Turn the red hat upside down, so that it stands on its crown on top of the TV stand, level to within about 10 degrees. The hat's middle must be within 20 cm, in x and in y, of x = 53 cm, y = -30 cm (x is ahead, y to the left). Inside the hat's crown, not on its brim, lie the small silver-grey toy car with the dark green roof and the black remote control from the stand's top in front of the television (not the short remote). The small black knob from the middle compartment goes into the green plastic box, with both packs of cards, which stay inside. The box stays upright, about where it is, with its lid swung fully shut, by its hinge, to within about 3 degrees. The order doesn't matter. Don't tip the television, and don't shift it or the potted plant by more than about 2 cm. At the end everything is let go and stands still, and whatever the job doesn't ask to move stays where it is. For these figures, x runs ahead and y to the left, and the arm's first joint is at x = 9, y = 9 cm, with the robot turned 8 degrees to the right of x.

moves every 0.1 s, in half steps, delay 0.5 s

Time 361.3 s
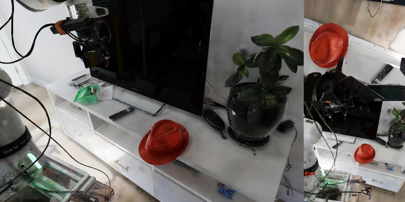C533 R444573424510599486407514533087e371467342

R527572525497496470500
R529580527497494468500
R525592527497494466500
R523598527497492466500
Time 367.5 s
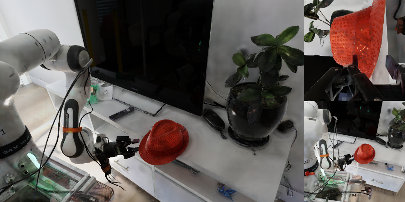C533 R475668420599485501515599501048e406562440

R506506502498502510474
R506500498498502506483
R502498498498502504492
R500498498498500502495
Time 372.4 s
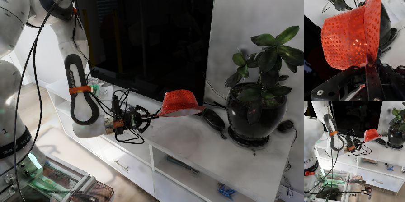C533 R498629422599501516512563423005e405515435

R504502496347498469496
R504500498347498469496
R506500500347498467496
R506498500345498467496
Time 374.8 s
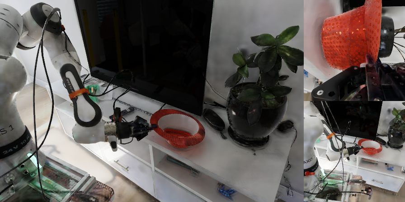C533 R495644422598509519509400500005e385532444

R502504500502500496518
R500498502502498498510
R500494502
R498492502
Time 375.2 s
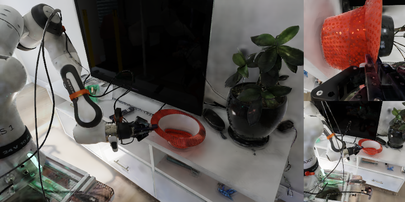C533 R496645421598508518508400500011e386533444

R498494500
R498494500
R498496500
R498496500
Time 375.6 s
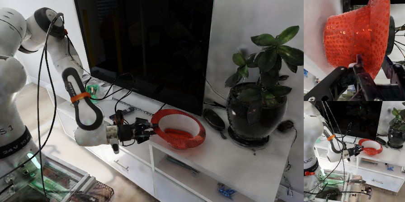C533 R496646421598506518507400500035e387536445

R498496500
R498496500
R498496500
R498496500
R498496502
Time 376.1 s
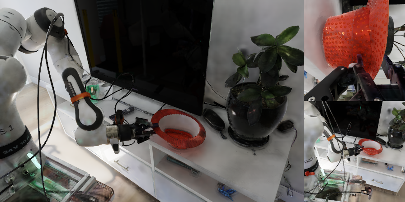C533 R496646421598506518506400499035e387536445

R498496502
hold
hold
hold
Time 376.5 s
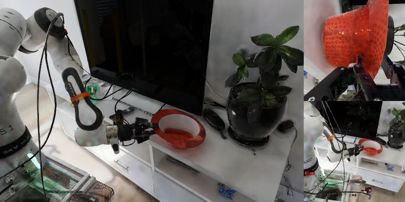C533 R496646421598506518506400499035e387536445

hold
hold
hold
R472500495
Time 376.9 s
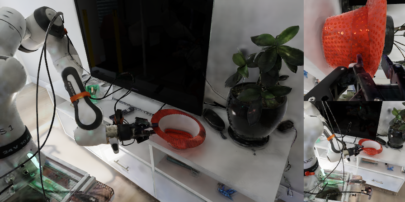C533 R496646421598506518507400498035e387535444

R442500492498500500500
R418514497490496498500
R404526503482494497500
R422526503480494495500
R432538510472494493500
R442550512466492493500
R450556512466492491500
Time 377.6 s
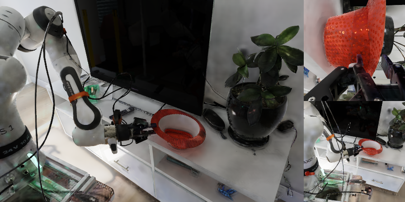C533 R493646421598507519508400499035e385535444

R448566514462490491500
R445574518460488491500
R451570516462488491500
R451576518458486489500
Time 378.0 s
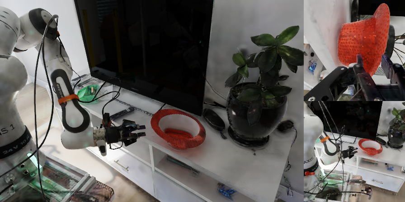C533 R480650423597510523508401509035e378535445

R451580518454484489500
R466564511464490489500
R472564509460488491506
R476566509456486491506
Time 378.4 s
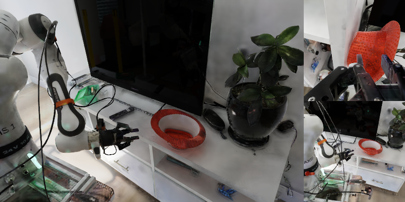C533 R471658426595514528506404526035e374539445

R482570511448484490500
R486574512444482492500
R492578510442482494500
R496576508442482496500
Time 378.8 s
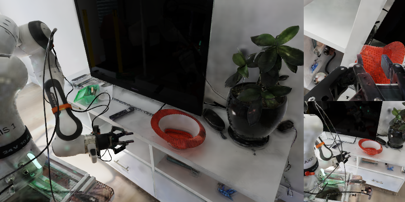C533 R464666430593517534501410543035e370544444

R500574508442482496500
R504572510440480496500
R504572510440480496500
R502572510440480494500
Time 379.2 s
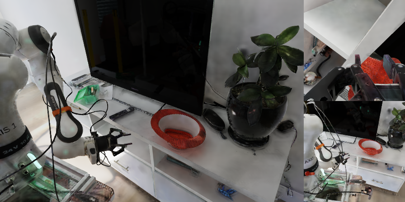C533 R461672433590521538492421561041e368548444

R502574508440480494500e510534498
R500574508440480494500e514532498
R520584513440480494500
R537588517442482492500
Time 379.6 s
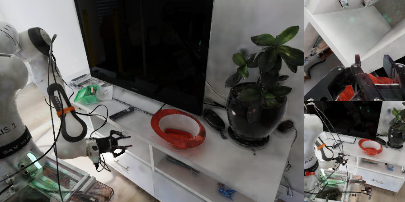C533 R459679436587529541484440578041e368550444

R540578511456488493500
R546572507468492493500
R544568503476496495500e554552498
R542564501480498495500e558548498
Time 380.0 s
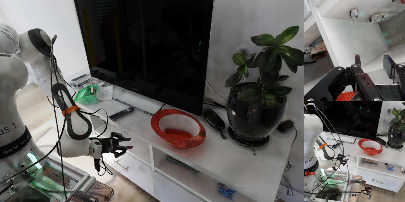C533 R458686439583537542472463589041e368552444

R540560499484500497500
R534554497486500498500
R526550495488498498500
R520548495488498498500e544532495
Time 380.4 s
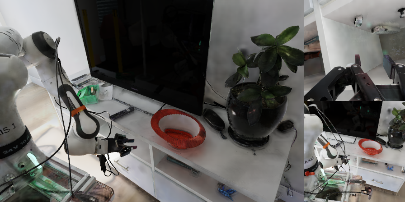C533 R463692444582541541464480591041e371555444

R518546495488498498500e544528495
R518544495488500498500
R518542495490500498500
R512538492492500498500
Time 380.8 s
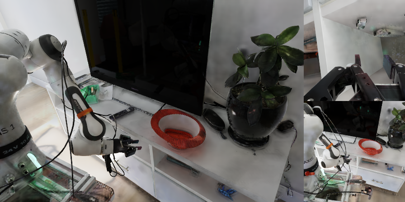C533 R469695446582541540463484592041e378558444

R504536490492498498500
R500534488492498500500e524522495
R498534486492498500500e522520495
R498532486492500500500
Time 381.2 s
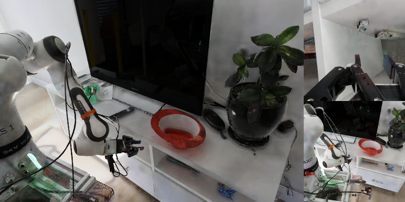C533 R472697447582541539462487592041e381560444

R500530486494500498500
R500524488
R500518492
R500510494
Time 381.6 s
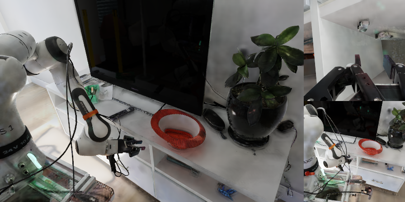C533 R473698448582541540462487592041e384560444

hold
hold
R500496502
R500494500
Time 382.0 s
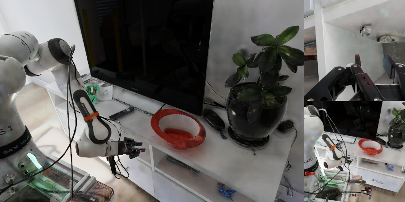C533 R473701446582542539462490592041e386562443

R500494500
R500496498
R500496498
R500496498
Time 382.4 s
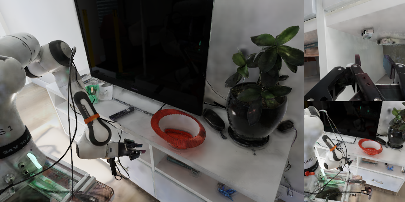C533 R473703446582542539461490592041e386563443

R500496498
R500496500
R516516513494504498500
R533538525490506494500
R535544527490508496500
R545564527490510496500
R547574524488510498500
R539570519490508500500
R537566517492504502500
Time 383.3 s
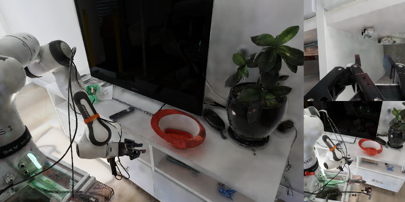C533 R474702447583540538462492592041e387564443

R536558515494502502500
R528548511496502504500
R526542509
R526536509496500506500
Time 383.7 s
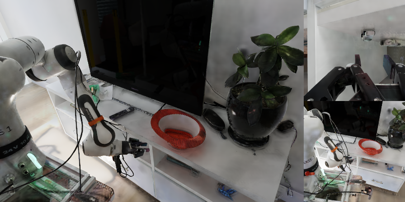C533 R480707451587538533466497594041e391568441

R524534509496500506500
R520530507
R518530505
R518528505
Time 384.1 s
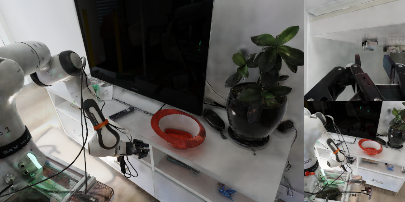C533 R484712453588537530467500595041e396573439

R518528505
R516528505
R510526502
R506526502
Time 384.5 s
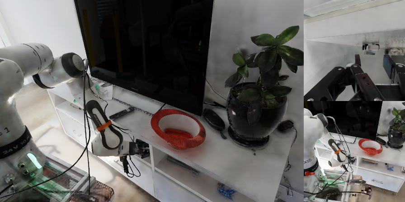C533 R488713455588537530468500595041e398575438

R502524500498498506500
R500522500498498506500
R500522500498498506500
R500522500498498506500
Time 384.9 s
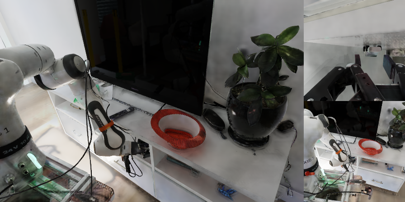C533 R490714456588537530468500595041e399576437

R500518500498498504460
R500512500498498502460
R500508500500498502462
R500504502500498500472
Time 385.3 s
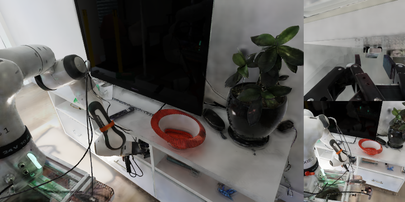C533 R491714456588537530468500595041e400577436

R498500502500498500479
R496500500500500502479
R496500500500500502479
hold
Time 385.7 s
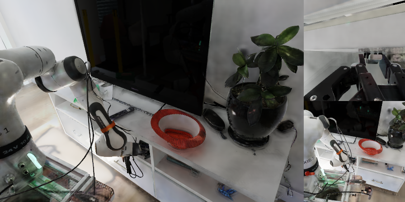C533 R491717455587539530468500595025e400578436

hold
hold
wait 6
R498500496
R498500496
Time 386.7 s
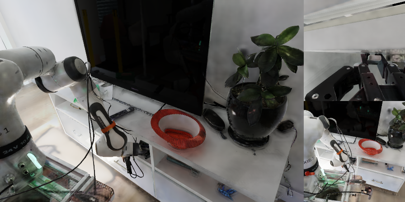C533 R491717456587539530467501594022e400579436

R498500496
R498500496
hold
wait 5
R480496493
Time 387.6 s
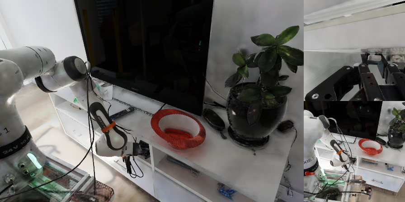C533 R491717456587540530467501595022e400578436

R460492487
R436474484
R417454483
R401426475502498498490
R397398465504500498490
R408376445506502500490e403384541
R418362427508506504490e411372535
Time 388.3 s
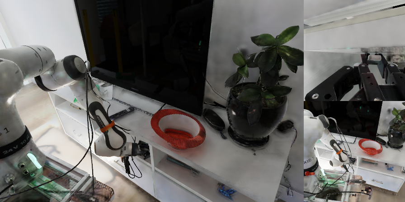C533 R488717454587541529468500595022e399577437

R435350416510508508490
R462378439508506506490
R468376441510506508490
R482364449512508514490
